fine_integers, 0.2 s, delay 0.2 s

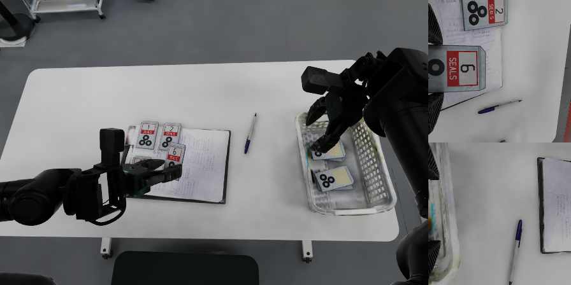R 472 -400 132, -12 36 -92, 99 -2 -14, 71. L 404 -40 108, 52 -48 -70, -32 -87 37, 57. Camera 133 -214 858, 41 8 -91, 3 -100 -7
47223,-39978,13178,-20071,-19214,-2356,7147,40359,-4044,10834,25230,-2619,8432,5739

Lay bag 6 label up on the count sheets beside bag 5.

47898,-43917,11007,-21025,-21073,-1162,7238,40307,-2303,8678,27262,-2122,7531,4227
